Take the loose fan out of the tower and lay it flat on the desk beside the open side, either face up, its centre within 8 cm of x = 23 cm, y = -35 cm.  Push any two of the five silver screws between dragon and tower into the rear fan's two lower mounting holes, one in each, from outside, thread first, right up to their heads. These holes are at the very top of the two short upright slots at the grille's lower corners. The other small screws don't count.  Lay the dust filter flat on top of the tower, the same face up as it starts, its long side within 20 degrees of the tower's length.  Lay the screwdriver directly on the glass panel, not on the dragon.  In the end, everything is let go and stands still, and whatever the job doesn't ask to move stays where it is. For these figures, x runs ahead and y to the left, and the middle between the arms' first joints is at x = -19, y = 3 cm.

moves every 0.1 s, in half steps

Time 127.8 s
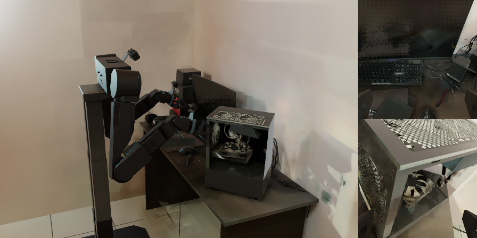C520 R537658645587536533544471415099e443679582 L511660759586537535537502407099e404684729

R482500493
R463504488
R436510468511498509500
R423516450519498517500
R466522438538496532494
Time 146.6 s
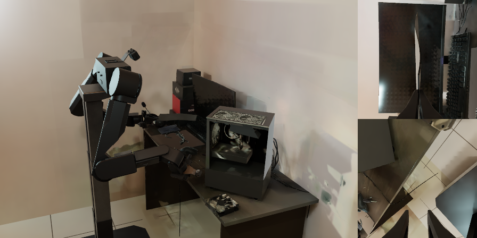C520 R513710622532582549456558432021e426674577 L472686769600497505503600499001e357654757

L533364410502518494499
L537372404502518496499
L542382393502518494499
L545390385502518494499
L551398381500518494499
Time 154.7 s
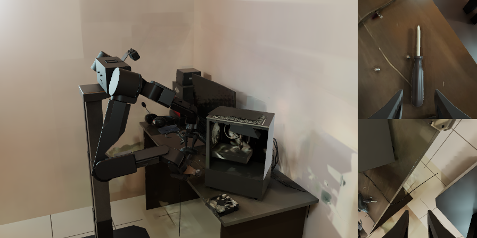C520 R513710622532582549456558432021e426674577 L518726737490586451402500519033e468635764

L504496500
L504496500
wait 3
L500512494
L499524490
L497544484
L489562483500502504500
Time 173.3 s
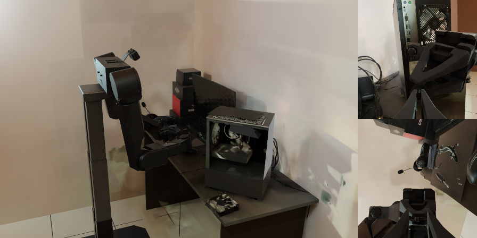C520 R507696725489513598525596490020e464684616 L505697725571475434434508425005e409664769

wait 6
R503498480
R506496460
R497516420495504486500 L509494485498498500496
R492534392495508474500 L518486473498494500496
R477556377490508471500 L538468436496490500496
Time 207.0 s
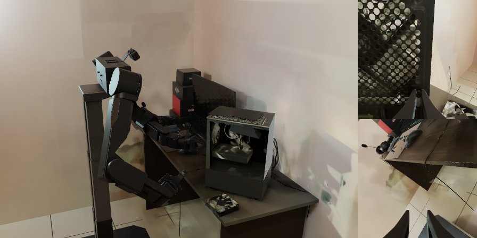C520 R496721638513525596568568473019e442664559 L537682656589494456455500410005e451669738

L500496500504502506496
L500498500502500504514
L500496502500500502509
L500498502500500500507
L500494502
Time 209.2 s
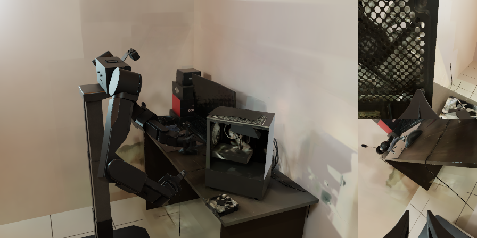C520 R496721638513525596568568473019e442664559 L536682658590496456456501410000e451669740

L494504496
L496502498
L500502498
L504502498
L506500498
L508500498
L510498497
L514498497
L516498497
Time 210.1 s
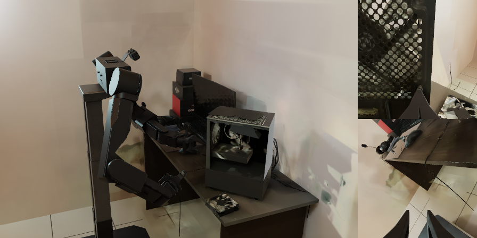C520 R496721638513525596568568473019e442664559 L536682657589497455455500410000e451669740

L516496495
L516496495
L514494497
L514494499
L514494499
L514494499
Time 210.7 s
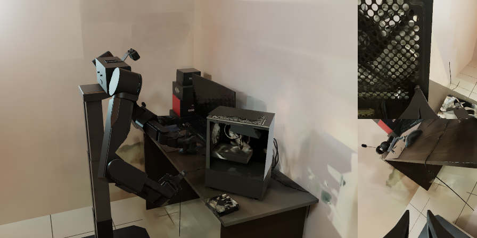C520 R496721638513525596568568473019e442664559 L536683656589497455455500411000e451669739

L514492499
L514492499
L510492499
L508496502
L506496502
L506496502
L506496502
L506496502
L506496502
L506496502
L506494502
L506496502
L506494502
L494496506
L483498511
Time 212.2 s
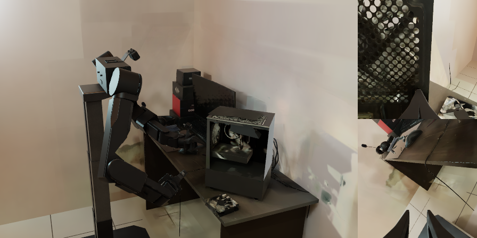C520 R496721638513525596568568473019e442664559 L537682656589497455455500411000e451669740

L455504525
L430508536
L421520559498502504521
L422522569498504504521
L443512561498502502525
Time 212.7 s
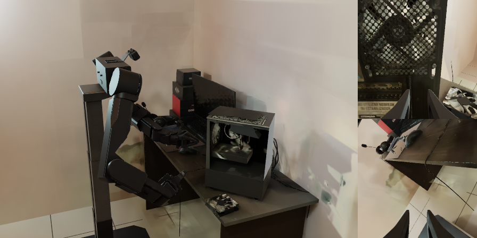C520 R496721638513525596568568473019e442664559 L526684670590496456456502410021e442668751

L458508544498500502512
L473504514498502502506
L478502499
L482504499
L484506501
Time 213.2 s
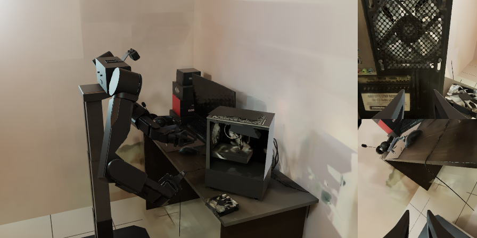C520 R496721638513525596568568473019e442664559 L524683674590496456456501410029e438667755

L484506501
L484508501
L486508499
L492504498
hold
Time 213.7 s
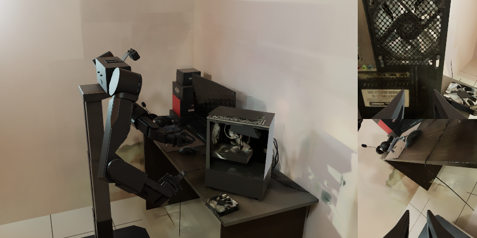C520 R496721638513525596568568473019e442664559 L522684674590496456456501410029e437668756

hold
hold
hold
hold
hold
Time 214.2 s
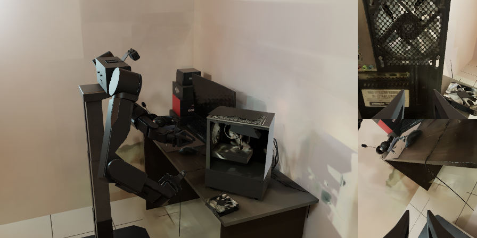C520 R496721638513525596568568473019e442664559 L522684674589496456456501410029e437667756

hold
hold
hold
hold
hold
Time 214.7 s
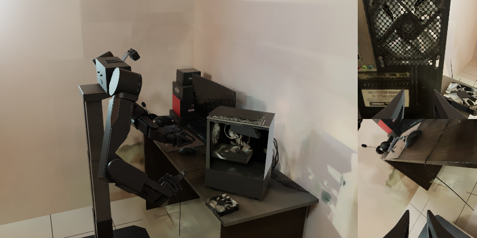C520 R496721638513525596568568473019e442664559 L522684674589496455455501410029e437667756

hold
hold
hold
hold
hold
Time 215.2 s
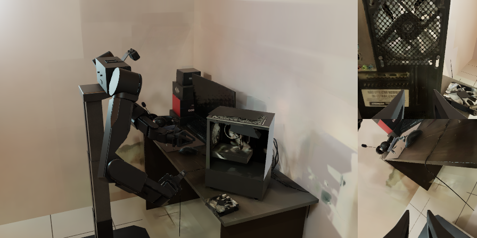C520 R496721638513525596568568473019e442664559 L522684674589496455455501410029e437667756

done
